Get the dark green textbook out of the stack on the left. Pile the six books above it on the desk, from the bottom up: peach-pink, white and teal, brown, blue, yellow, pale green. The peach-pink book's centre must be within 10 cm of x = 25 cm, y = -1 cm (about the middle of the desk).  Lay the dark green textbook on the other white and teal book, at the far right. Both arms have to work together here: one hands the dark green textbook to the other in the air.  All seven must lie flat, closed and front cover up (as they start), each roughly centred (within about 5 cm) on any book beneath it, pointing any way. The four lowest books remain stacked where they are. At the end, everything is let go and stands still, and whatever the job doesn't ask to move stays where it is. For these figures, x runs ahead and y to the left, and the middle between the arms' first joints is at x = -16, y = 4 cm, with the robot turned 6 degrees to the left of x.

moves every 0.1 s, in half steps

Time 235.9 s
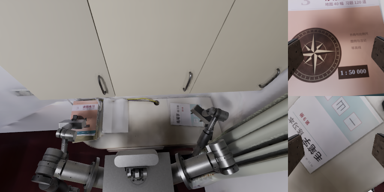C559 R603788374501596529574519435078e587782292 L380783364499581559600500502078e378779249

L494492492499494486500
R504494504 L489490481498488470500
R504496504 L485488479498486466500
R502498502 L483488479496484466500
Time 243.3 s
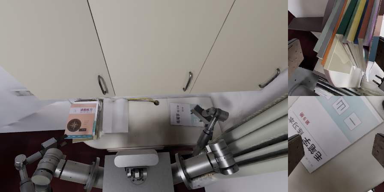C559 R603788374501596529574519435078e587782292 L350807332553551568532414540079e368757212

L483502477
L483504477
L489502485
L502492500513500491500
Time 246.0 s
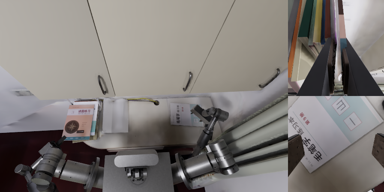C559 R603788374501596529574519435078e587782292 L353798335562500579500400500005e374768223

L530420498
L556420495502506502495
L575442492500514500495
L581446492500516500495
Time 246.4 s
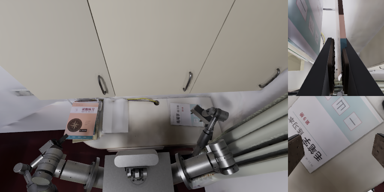C559 R603788374501596529574519435078e587782292 L365783334566501575501400500005e379765217

L581444492500516500495
L581442492500514500495
L581442492500514500495
L579444492500516500495
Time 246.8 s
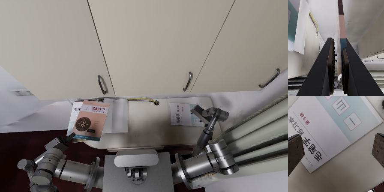C559 R603788374501596529574519435078e587782292 L383771332575501566501400501005e384762213

L581442492500516500495
L583442493500516500495
L583442493502516500495
L544468496502508500495
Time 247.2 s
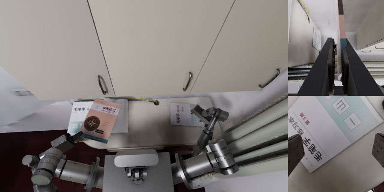C559 R603788374501596529574519435078e587782292 L399760331582501557501400500005e386761212

L510492499
hold
Le490496497
Le490496497
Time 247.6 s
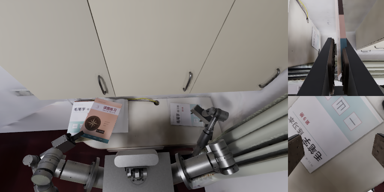C559 R603788374501596529574519435078e587782292 L400759331582500558501400500005e387760211

hold
hold
hold
L504498504e494498500
L511496517504498496495e492500502
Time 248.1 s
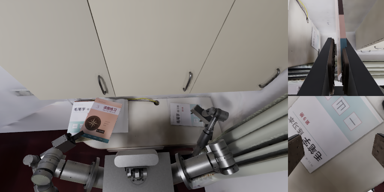C559 R603788374501596529574519435078e587782292 L400759332581500558500400499005e386760211

L522494529510496493495e494500502
L536494540515494491495e492500504
L545494551517492487495e490502505
L555500559515490485495e490502507
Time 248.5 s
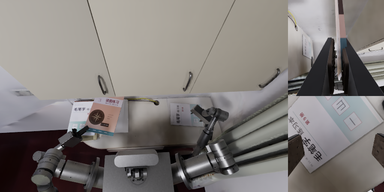C559 R603788374501596529574519435078e587782292 L408757341577486562493401487005e385760212

L565508562513486487495e490502505
L575518560509484486495e492500506
L585532555503482488495e492500506
L594548547496482492495e494500506
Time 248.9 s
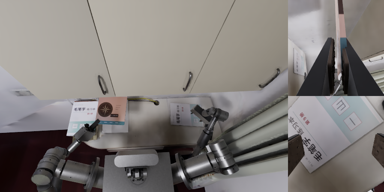C559 R603788374501596529574519435078e587782292 L425762355567476570486403480005e383761213

L604564536490484495495e494502508
L619580521484486501495e496502508
L628590501480490507495e496502506
L631598481477494511495e498502506
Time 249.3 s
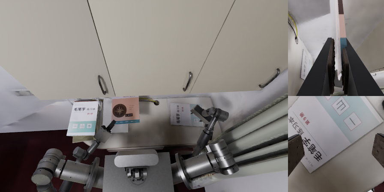C559 R603788374501596529574519435078e587782292 L450779358560486579491401490005e382761215

L632598461477498515495e500502506
L627594445477504517495e500500504
L620586431477508519495e500500504
L602574430481508519495e500500502
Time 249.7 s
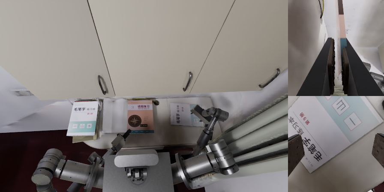C559 R603788374501596529574519435078e587782292 L477799346562508578504400507005e382762216

L586560433485510515495e502500502
L563542445487508511495e502500502
L534524468494504508495e500500500
L511510487e500500500
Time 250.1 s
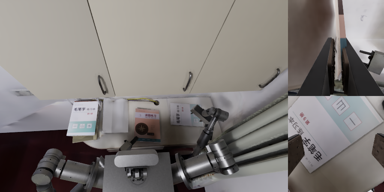C559 R603788374501596529574519435078e587782292 L488807336565518574512402514005e382762216

L502502494
hold
hold
hold
hold
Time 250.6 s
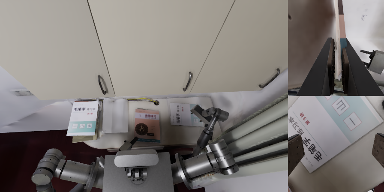C559 R603788374501596529574519435078e587782292 L487808336565519574513402514005e381762217

L502506502494502506540
L504512504487500511540
L506514504485500513540
L508512504485500513535
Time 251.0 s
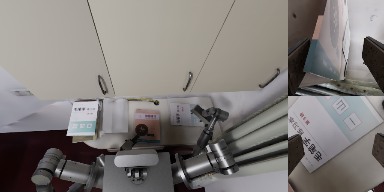C559 R603788374501596529574519435078e587782292 L488810337563530572520405523065e376765223

L506514506485500513521
L504514506485502513500
L506510506485502513500
L506514506485500513500
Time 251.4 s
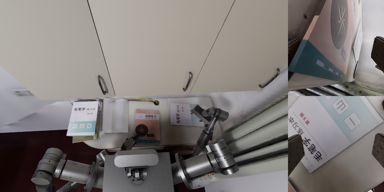C559 R603788374501596529574519435078e587782292 L489813338560544567530410533078e370770234

L494508494492500508500
L485500483e474494507
L481500479e470490498
L479500479
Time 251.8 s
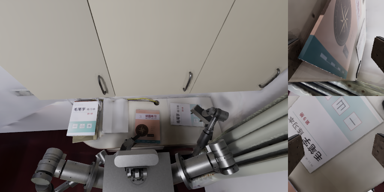C559 R603788374501596529574519435078e587782292 L487813335559547566531412535078e366770236

L479502479
L481502477
L481500477
L487500487
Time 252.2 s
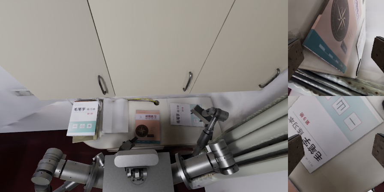C559 R603788374501596529574519435078e587782292 L483812331559547566531412535078e363766231

L481482481e476484491
L474462469e467472478
L456450492506502494500
L441440519513502489500
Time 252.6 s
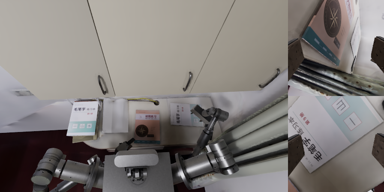C559 R603788374501596529574519435078e587782292 L477803328562542567528409532078e355760228

L434438530515502487500
L438440529515502487500
L438440527515502487500
L438438529515502487500
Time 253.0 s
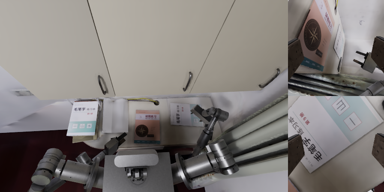C559 R603788374501596529574519435078e587782292 L464789335566527570518404520078e344752226

L436440529515504487500
L436438529515504487500
L438440529515502487500
L438438529517502485500
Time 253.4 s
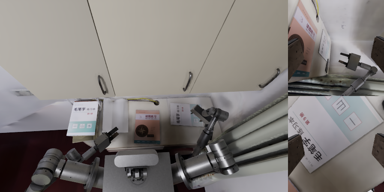C559 R603788374501596529574519435078e587782292 L451774341571511570507401508078e338744224

L465468516508502492500
L492494504
Le504500494
Le506500492
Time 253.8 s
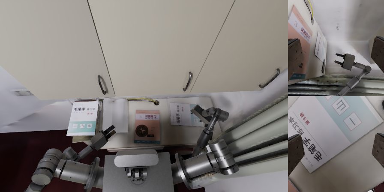C559 R603788374501596529574519435078e587782292 L448773342571509570506400506078e337742223

hold
hold
hold
hold
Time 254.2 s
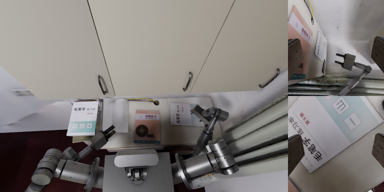C559 R603788374501596529574519435078e587782292 L448773342571509570506400506078e337742222

L496498504e504500494
L481492515504498500500e506500492
L464484528512498501500e508502492
L448478537514498499500e513504489
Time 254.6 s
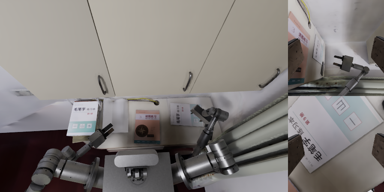C559 R603788374501596529574519435078e587782292 L443769346571504571505400501078e339742221

L430476542516498501500e517506485
L415476543516498503500e521506483
L402482539516498507500e523508481
L390488528512500509500e527508477
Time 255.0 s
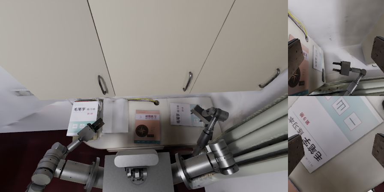C559 R603788374501596529574519435078e587782292 L424765355570498571508401489078e343744217

L377498517507500510500e533508476
L370508505501500514500e535510476
L360520488495498516500e537510476
L357528472489496515500e539508476
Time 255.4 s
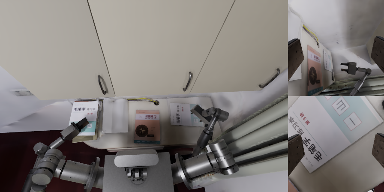C559 R603788374501596529574519435078e587782292 L395767355570505571518402490078e351746212

L352538458481494515500e541510478
L359542444475492513500e539510480
L362546430471490510500e539508482
L378544423471488508500e537508484
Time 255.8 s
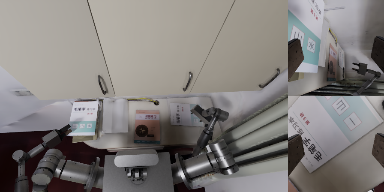C559 R603788374501596529574519435078e587782292 L366775342565525572527404509078e359748208

L394540418472486504500e537506484
L408536419474486503500e533506488
L428528430478488501500e525504491
L451522447482490499500e518504495
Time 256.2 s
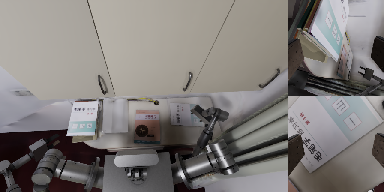C559 R603788374501596529574519435078e587782292 L348782327558538572527408528078e365749206

L472514468490494499500e510502497
L489506487e504500498
L498504498
hold
